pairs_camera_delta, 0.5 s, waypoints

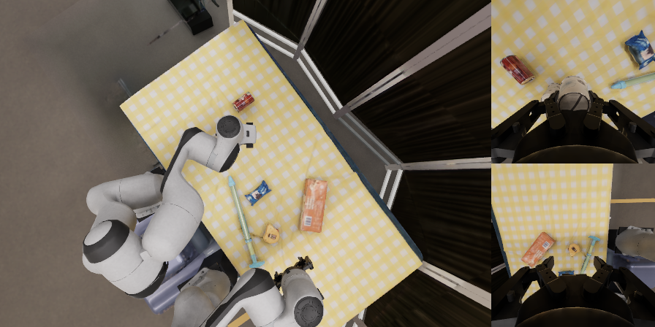R 147 353 973, 1 5 100, -84 55 -2, 85. L -52 -94 1165, -1 4 100, 1 100 -4, 60. Camera 1297, 0 -5 -100

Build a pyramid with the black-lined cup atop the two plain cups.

L: position x=-58 y=-34 z=-14 rotation rx=+0.3 ry=+0.1 rz=+0.2
